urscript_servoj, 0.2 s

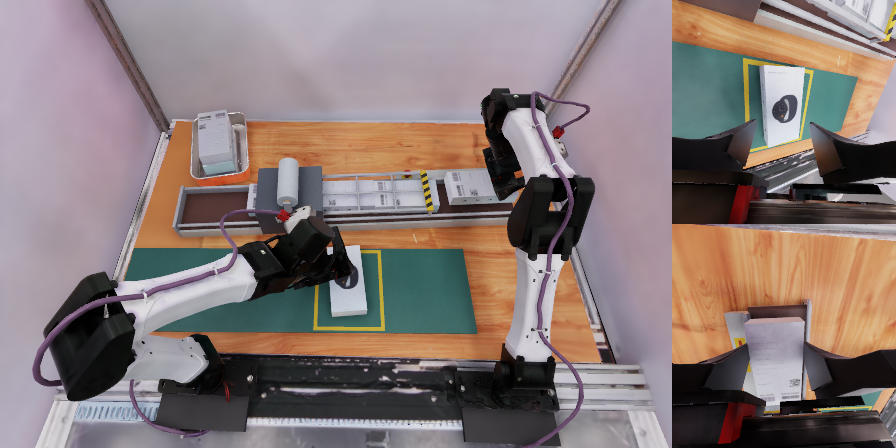R joints 1 136 129 -81 30 87, 468 -348 92, 3 -50 -87, -100 -7 1, 79. L joints -49 75 42 -18 -11 -59, 218 56 90, 53 -34 -78, 11 -88 46, 86. Camera -111 20 855, 50 4 -86, 5 -100 -2
servoj([0.0255, 2.3789, 2.2596, -1.4181, 0.5195, 1.5110]) # right
rq_move(20) # right
servoj([-0.8586, 1.3164, 0.7386, -0.3212, -0.1843, -1.0374]) # left
rq_move(0) # left

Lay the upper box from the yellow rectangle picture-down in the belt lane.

servoj([0.0245, 2.3723, 2.2589, -1.4277, 0.5228, 1.5158]) # right
rq_move(57) # right
servoj([-0.8552, 1.3203, 0.7360, -0.3186, -0.1832, -1.0397]) # left
